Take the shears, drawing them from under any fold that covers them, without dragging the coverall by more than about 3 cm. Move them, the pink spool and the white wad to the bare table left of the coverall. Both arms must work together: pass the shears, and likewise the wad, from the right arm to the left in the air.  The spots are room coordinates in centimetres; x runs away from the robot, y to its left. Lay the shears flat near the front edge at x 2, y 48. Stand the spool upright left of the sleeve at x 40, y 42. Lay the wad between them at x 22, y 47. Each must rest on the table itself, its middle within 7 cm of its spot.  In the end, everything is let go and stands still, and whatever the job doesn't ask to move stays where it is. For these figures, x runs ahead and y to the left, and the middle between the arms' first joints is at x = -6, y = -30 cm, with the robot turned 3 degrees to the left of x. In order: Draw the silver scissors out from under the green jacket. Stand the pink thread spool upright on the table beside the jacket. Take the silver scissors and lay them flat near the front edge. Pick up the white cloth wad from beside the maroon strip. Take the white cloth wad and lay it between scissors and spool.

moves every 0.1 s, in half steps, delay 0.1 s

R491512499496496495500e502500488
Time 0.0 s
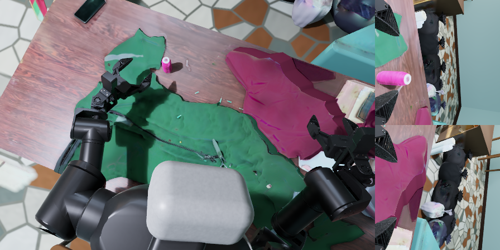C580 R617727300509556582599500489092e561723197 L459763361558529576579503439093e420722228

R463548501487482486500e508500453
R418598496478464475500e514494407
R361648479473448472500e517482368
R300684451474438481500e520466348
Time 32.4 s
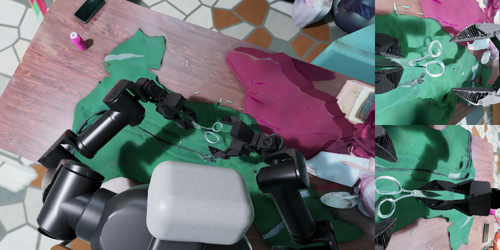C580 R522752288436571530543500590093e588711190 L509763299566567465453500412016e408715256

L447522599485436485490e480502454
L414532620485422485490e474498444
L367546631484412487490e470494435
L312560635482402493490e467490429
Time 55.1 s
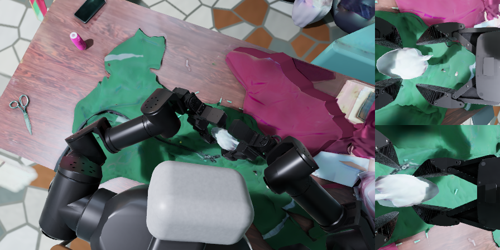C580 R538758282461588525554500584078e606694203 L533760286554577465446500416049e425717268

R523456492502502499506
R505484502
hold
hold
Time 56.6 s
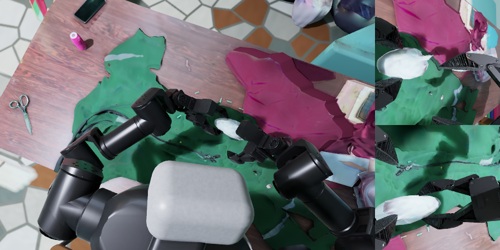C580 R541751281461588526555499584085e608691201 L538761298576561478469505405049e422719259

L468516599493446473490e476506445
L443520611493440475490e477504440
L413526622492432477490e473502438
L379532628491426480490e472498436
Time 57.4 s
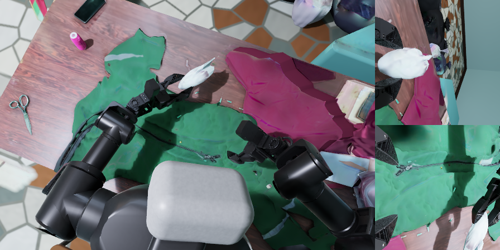C580 R541750281461588526555499584085e608691201 L498769346574533558563495423048e412719236

L211556557493412499490e473482438
L196554526494414502490e475478441
L197544493496418506490e476478445
L206536463495424509490e478476449
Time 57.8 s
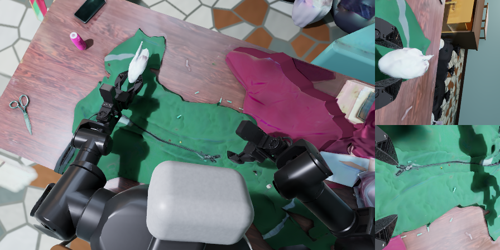C580 R541750281461588526555499584085e608691201 L440778357527535590596491475048e407716224

L225524442495430509490e479476452
L251512428495436509490e483476460
L291504424497446508490e485480465
L333498430499456507490e489482474
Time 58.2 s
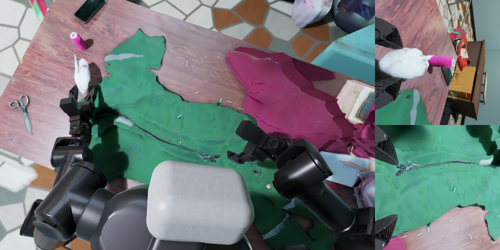C580 R541751281461588526555499584085e608691201 L387782346480538590597496523048e403712215

L380498443499468507490e492488482
L430498465500482504490e495492489
L471500482499492503490e498496494
L491500493
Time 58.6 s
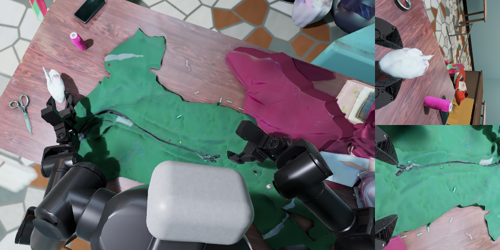C580 R541751281461588526555499584085e608691201 L366782337462537584591500541048e401709212

hold
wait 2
L491504510
L485510520
L474520540
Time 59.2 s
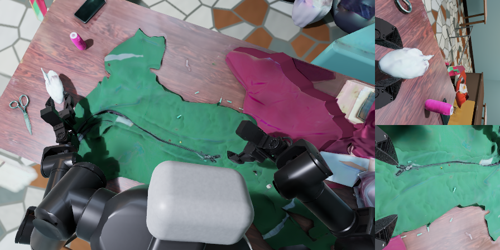C580 R541751281461588526555499584085e608691201 L364783337461538584591500542048e401710213

L463526551
L470520541e492510553
L470522541
L470532548
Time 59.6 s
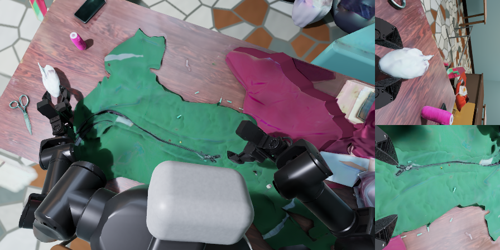C580 R541751281461588526555499584085e608691201 L358787345460537584591500542048e401713223

L474524542
L479522533
L482528529
L488526523
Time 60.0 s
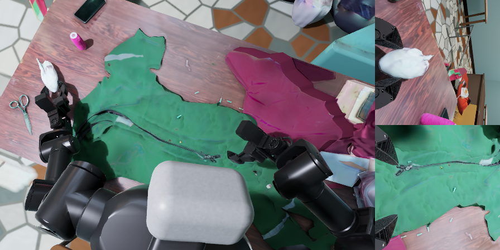C580 R541751281461588526555499584085e608691201 L353793352461537584591500542048e402715235

L495520513
L498516505
L500512504
L501504502500502500519
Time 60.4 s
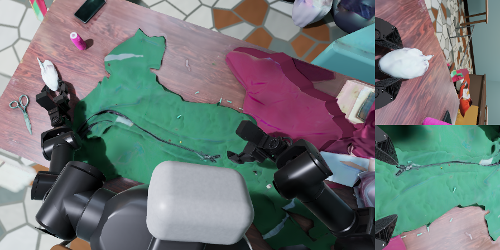C580 R541751281461588526555499584085e608691201 L352796354460537584590500543048e405716241

L503500501500502500519
L504486494500500500528
L506474489500500500518
L511452476500500500511
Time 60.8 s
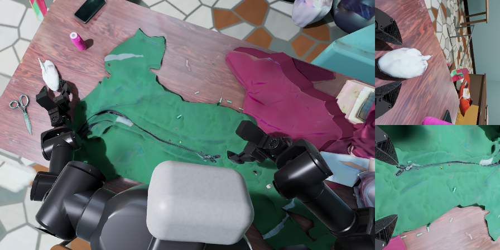C580 R541751281461588526555499584085e608691201 L352795354461538584591500542070e404715239

L514436468500500500505
L521422463
L521416458
L516434467
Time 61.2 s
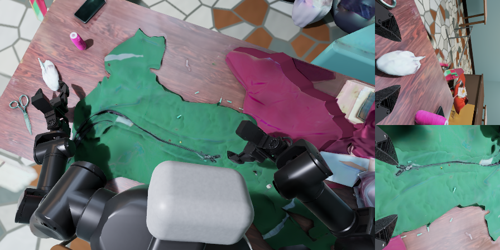C580 R541751281461588526555499584085e608691201 L355782348460538584590500543077e398711224

L509454476
L505478487
L502494495
hold
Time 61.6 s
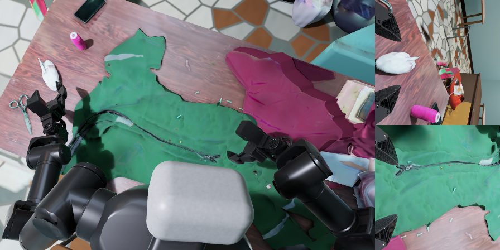C580 R541751281461588526555499584085e608691201 L357774344461537584591501542077e394706216

hold
hold
hold
hold
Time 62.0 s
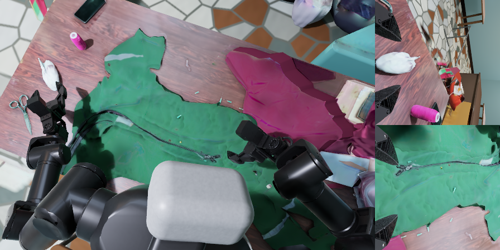C580 R541751281461588526555499584085e608691201 L357774344461537584591501542077e394706216

hold
hold
hold
hold
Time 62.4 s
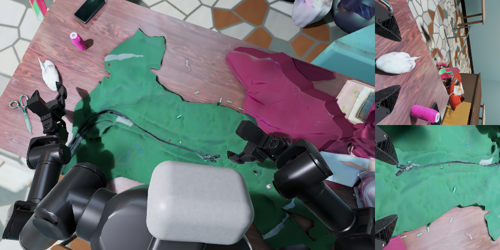C580 R541751281461588526555499584085e608691201 L357774344461537584591500542077e394706216

hold
hold
hold
hold
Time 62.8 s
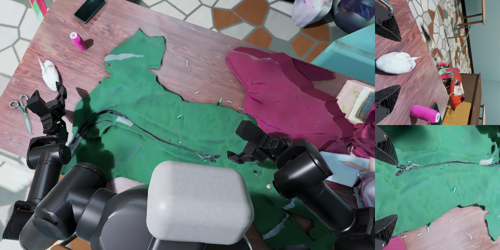C580 R541751281461588526555499584085e608691201 L357774344461537584591500542077e394706216

done
